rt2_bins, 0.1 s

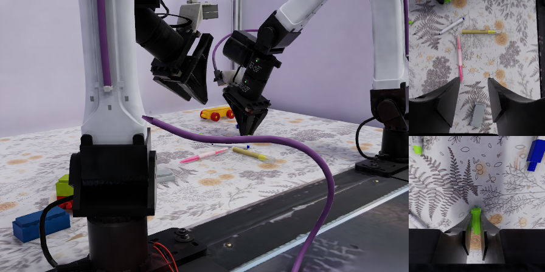R 343 -223 18, 46 1 -89, 3 -100 0, 14. L 238 14 147, -1 -80 -59, -100 0 1, 42. Camera -381 498 258, 75 -62 -24, -63 -77 0

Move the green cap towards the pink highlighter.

0 129 133 137 127 130 138 255 128 128 128 128 128 128 125
